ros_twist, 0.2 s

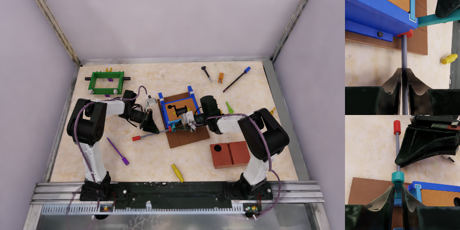R 266 -1 84, -13 97 -22, 91 20 35, 10. L 276 82 34, -15 -91 -39, -66 -20 72, 8. Camera -159 -17 945, 49 3 -87, 0 -100 -3

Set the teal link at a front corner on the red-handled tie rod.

right_twist: {linear: {x: 0.000, y: 0.000, z: 0.000}, angular: {x: 0.01, y: 0.00, z: 0.01}}
right_gripper: {position: 0.000}
left_twist: {linear: {x: -0.001, y: 0.014, z: 0.001}, angular: {x: 0.00, y: 0.01, z: 0.00}}
left_gripper: {position: 0.003}
